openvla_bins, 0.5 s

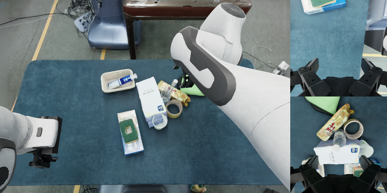R 145 -84 698, -23 41 88, 21 91 -36, 85. L -295 159 544, 2 39 92, 6 92 -40, 85. Camera 874, -1 -40 -92

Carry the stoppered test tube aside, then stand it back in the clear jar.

128 129 129 128 127 127 255 128 128 128 128 128 128 255
